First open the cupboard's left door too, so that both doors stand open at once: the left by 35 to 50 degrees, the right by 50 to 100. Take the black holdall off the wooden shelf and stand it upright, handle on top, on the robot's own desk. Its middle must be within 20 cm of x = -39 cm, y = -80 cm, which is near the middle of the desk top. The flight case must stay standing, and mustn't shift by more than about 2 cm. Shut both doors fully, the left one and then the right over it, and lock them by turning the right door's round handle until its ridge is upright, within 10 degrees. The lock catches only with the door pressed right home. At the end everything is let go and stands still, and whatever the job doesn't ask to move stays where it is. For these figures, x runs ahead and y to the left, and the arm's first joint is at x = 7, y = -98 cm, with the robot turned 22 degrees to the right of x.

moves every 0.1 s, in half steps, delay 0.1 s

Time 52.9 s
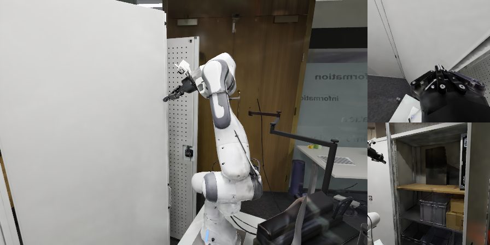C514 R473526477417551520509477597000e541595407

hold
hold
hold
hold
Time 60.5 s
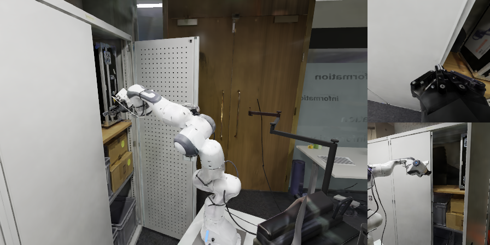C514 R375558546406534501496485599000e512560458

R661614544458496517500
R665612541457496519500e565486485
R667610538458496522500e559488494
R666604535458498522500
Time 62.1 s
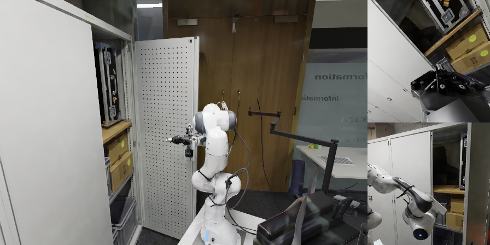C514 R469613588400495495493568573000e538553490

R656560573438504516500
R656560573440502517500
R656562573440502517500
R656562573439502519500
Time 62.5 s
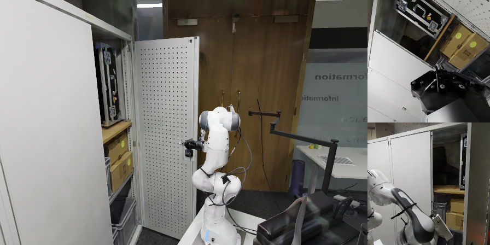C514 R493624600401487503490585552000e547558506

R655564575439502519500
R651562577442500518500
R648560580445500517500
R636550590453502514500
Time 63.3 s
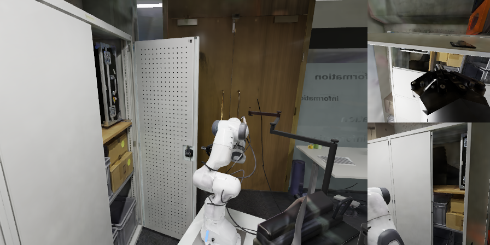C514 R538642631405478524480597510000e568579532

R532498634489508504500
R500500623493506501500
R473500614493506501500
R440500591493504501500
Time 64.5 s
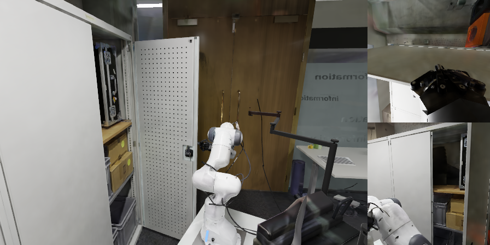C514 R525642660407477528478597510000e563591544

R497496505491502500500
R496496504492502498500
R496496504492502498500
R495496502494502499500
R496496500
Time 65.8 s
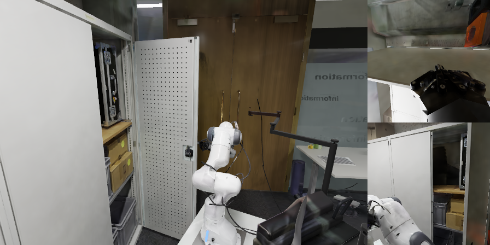C514 R524642661407478530479598506000e562590544

hold
hold
hold
hold
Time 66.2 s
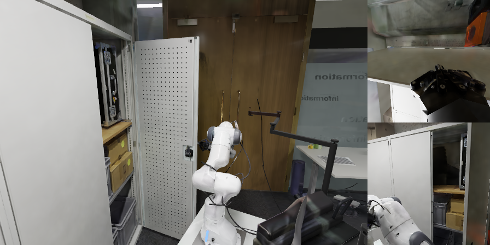C514 R524642660407478530479598506000e562590544

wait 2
R497502496
R495502491
R490500479
R485500468
R479498456502502501500
R477496448
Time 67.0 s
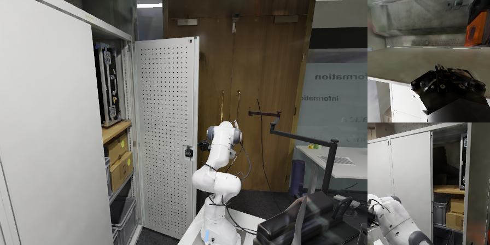C514 R523643658407478531479598506000e561588543

R477494446
R478492449500502500500
R477492448
R475492447501500498500
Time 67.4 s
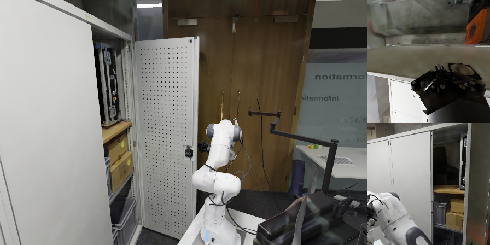C514 R520643651408478531479598506000e560583539

R470492443
R465494436501496498500
R453494419
R445492408500494496500
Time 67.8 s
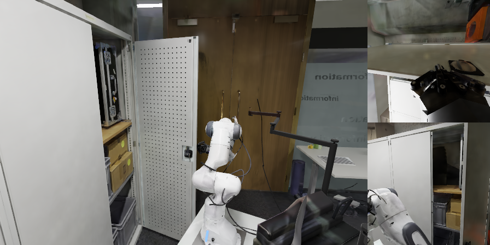C514 R517643645408479532479598506000e558578536

R429492391500492496500
R417492379501492494500
R399492365499490493500
R387492355500490491500
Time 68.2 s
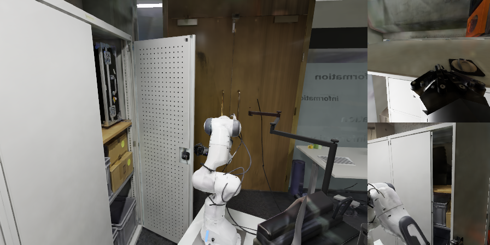C514 R507643630407480531480598505000e554570527

R374490348500490491500
R364488346501490489500
R357488351500490491500
R352486357500492491500
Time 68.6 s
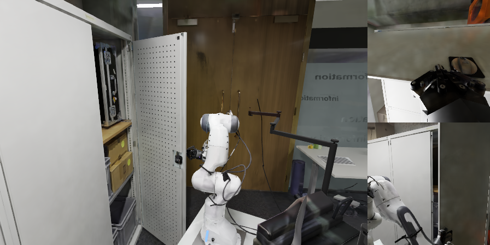C514 R491643612405483527483598504000e548563518

R348484369500494491500
R346482379500494491500
R343482389503494490500
R340480399503492490500
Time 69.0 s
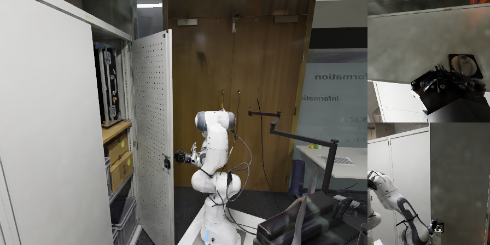C514 R468643592404487524487599501000e540556505

R337478410502492492500
R332476419504492493500
R326476432503492495500
R322476441503490495500
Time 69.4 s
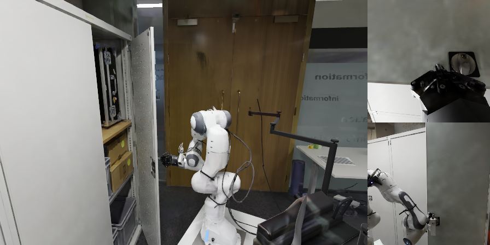C514 R441643576403493521493600500000e532554494

R320474453504490497500
R317470469503490499500
R319470486503492499500
R322474499502492501500
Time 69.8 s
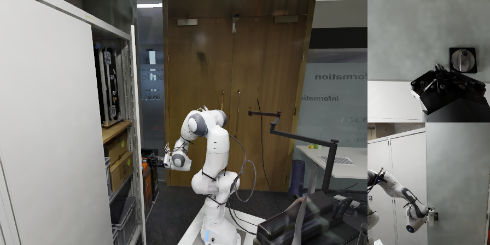C514 R418643566402498517498600500000e527554492

R327478510501492503500
R333480518500494504500
R343482525497494505500
R352484529497496505500e444542591
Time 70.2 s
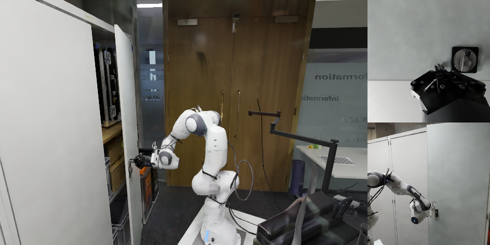C514 R400642564401501514501600501000e523556498

R363482533499496506500e444544582
R371482534500498504500
R387484535
R396484538500498504500
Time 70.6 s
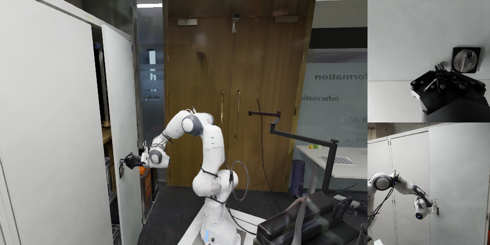C514 R384642564401502512502600500000e517560506

R412484539499498506500
R423484538499500506500
R436486535501500507500
R446484532501498507500
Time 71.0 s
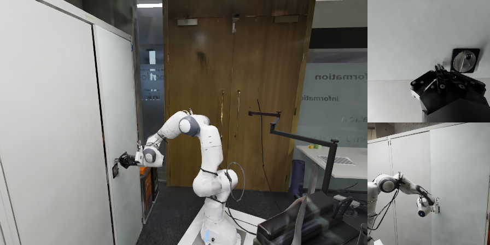C514 R374642565401503511503600499000e513563510

R457484528501500507500
R466484528502500505500
R470482525502500505500
R472482524502498505500
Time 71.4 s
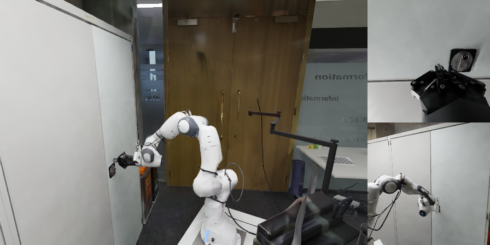C514 R372642566401503511503600499000e512565512

R473480522501498507500
R477484520502498505500
R482490513
R489494508
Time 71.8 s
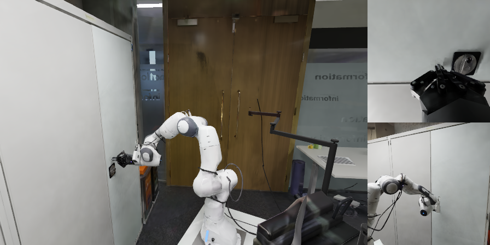C514 R370641568401501511501600500000e511566514

R495496502
R500496500
R502496496
R504496497
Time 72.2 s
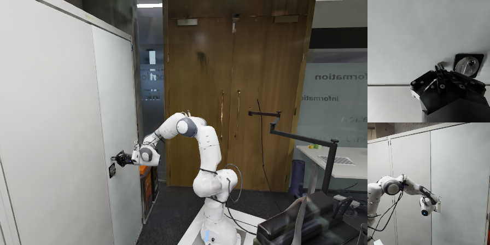C514 R369640569401501510501600500000e510567515

R504496496
R504496496
R504496496
R504496496
R504496496
R504496497
R511500496500500500514
R515504496500500500510
R529516495500500500519
R542524496499500502510
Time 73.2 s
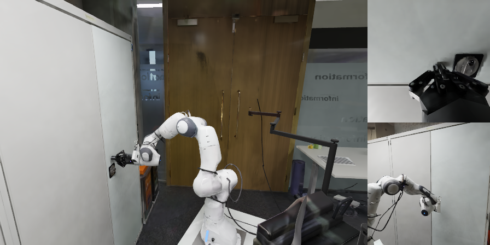C514 R369641569401501510501600500012e510567515

R549542495499500502522
R553556497499500502512
R544570497501500503521
R534580499503500504512
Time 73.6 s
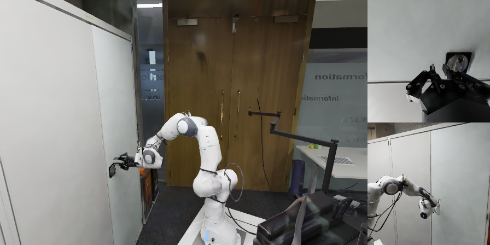C514 R375648568401502510502600498034e511567516

R517584502503500504510
R503584504
R488570507
R478556509
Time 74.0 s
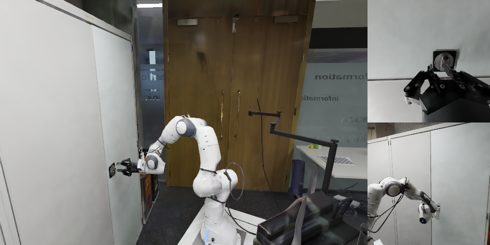C514 R378658567401502510502600498044e510569519

R467536513504502504500
R462522514504502504500
R460512514504502504500
R464510514
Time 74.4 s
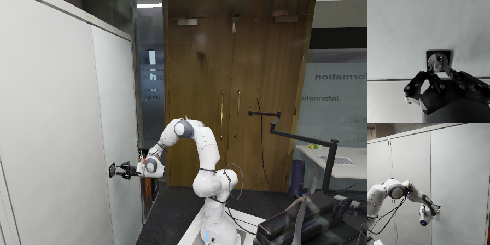C514 R375663567400502510501600498044e507573523

R469510514
R472512515
R477514515
R479514514
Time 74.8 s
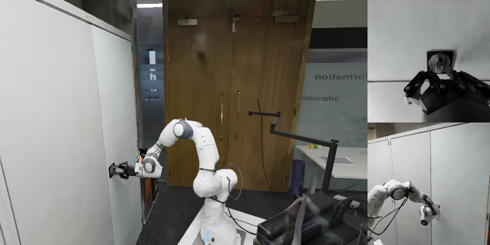C514 R372662567400500509500600499044e506575524

R482516513
R484516514
R487516513
R488516514
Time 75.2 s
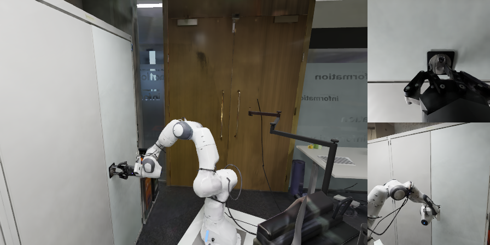C514 R371662567400499509499600499044e505575524

R489516513
R491516513
R492514512
R493510510
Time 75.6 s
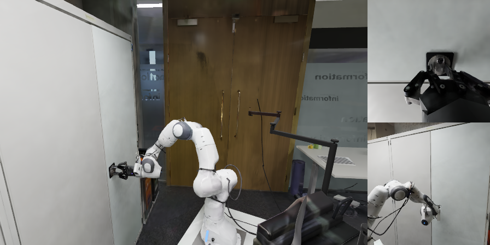C514 R370663568400500509500600500044e505576525

R493504505
R492500503
R500500500
R500500500
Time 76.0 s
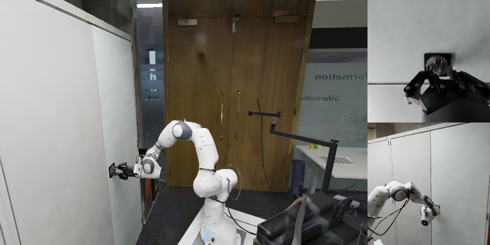C514 R370665569401500510500600500044e504577526

hold
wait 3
R498494499500500500493
R498490499500500500493
R496490498500500500460
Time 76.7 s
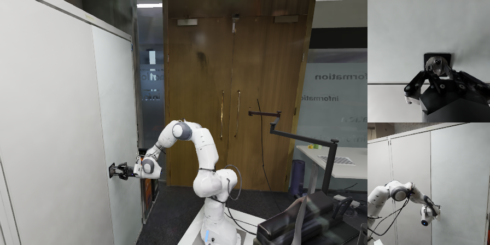C514 R370665569401500511500600500039e504577526

R496492496500498500463
R497492496500498500466
R496498496498498499471
R496498496498498499471
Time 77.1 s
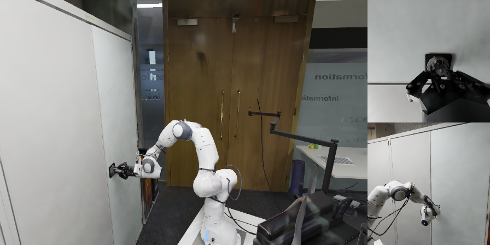C514 R371664569401500511500600501029e505576525

R496498496498498499471
R496498496
R496498496
R496498496
R496498496
R496498496503498499490
R493498496507498499490
R491498496521498497490
R488498496533498496490
R487498496552498494490
R486498497568498493490
R486498497580498491490
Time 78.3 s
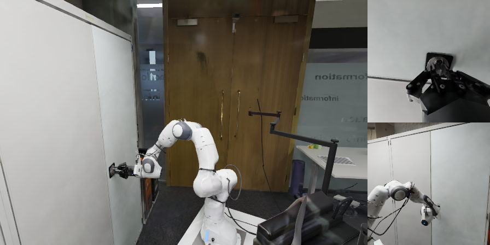C514 R371664569401500511502598517029e504576525

R486498497589500491490
R486500497594500491490
R486500497594500491490
R486500497594500491490
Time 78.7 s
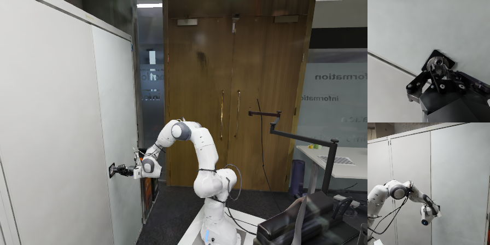C514 R371663569400501510507578563029e503575522

R486502497593500492490
R485502499595500493490
R485502499595500493490
R485502499588500494490
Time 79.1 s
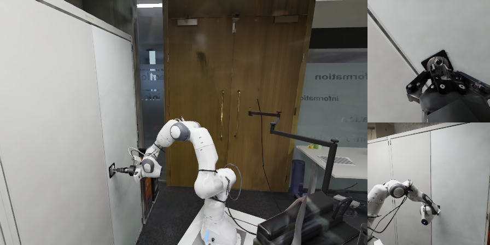C514 R371663569400502510510540591029e501574519

R485502499580500495490
R486502502562500497490
R486502502547500499490
R486504502529500501490
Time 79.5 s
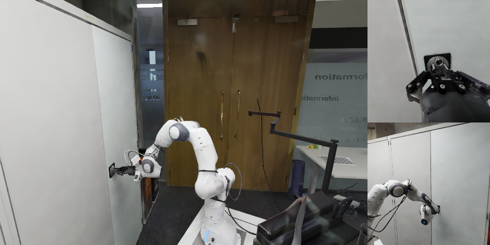C514 R371663569401502510510506599029e500574518

R486504502517500502490
R486504502508500502490
R486502502
R486504502
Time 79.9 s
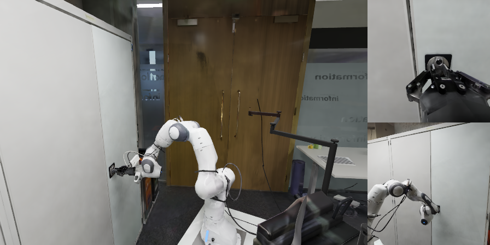C514 R371663569401502510510501599029e500574517

R486504502
R486504502
R486504502
R486504502
R486504502
R486504502
R486504502
R486504502
R487504503503500504514
R488504501503500504511
R493504501503500504513
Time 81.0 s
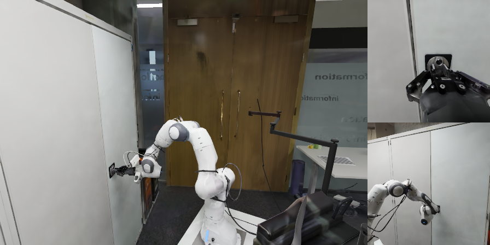C514 R371663569401502510510500599032e500574517

R498502504503500504507
R512500504
R525498503
R551498501
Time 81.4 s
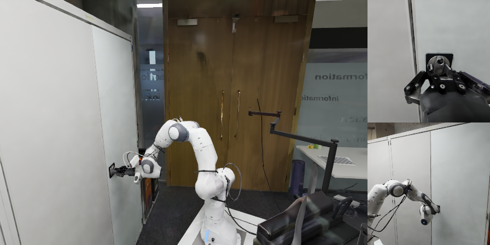C514 R370664568401502510510499599042e500574517

R575498497
R610496490
R638492483
R647484477
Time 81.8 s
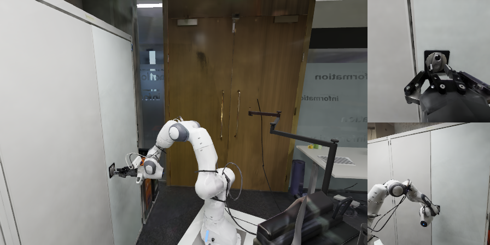C514 R377666569401502511511499599042e502573517

R647478473
R624476470
R602476470
R574478472
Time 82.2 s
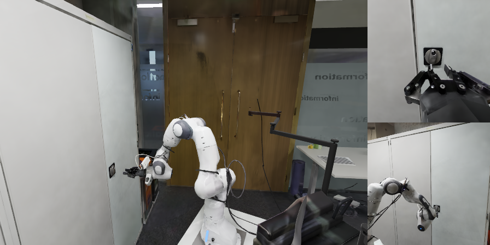C514 R391666569401502511511499599042e507569515

R555480474
R543482477
R537484478
R536484482
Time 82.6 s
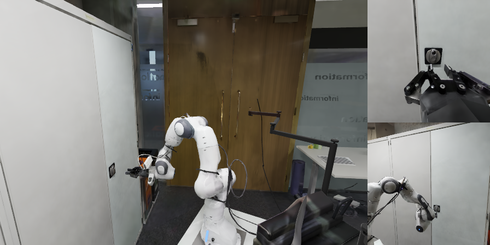C514 R394665568401502511511499599042e510566514

R536484482
R534488486
R526494488
R516498490
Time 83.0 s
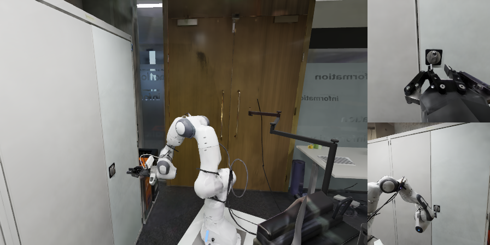C514 R397663567401500510510498599042e511565513

R504502493
R497502496
R494502499
R495502502
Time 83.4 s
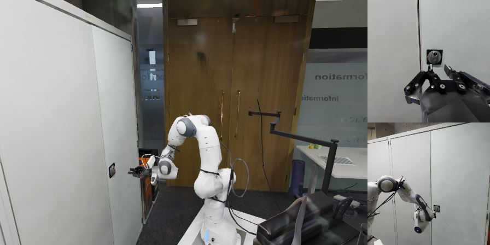C514 R399663565401500510510499599042e512564512

R496502504
R496504504
R496504504
R496504504
R496504504
R496504504
R496504504
R496504504
R496504504
R496502503
hold
